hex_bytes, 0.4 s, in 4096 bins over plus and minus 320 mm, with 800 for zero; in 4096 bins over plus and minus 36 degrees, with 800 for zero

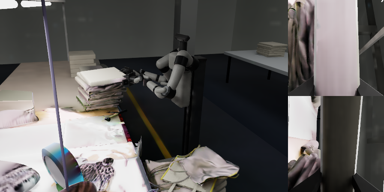R -212 575 2115, -76 0 -65, 0 -100 0, 29. L -179 575 2007, -86 0 51, -1 -100 0, 29. Camera 942, 0 34 94, 100 0 0

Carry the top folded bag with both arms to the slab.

8668078777FD870806FFF88180B7B27F286A7F4FFF
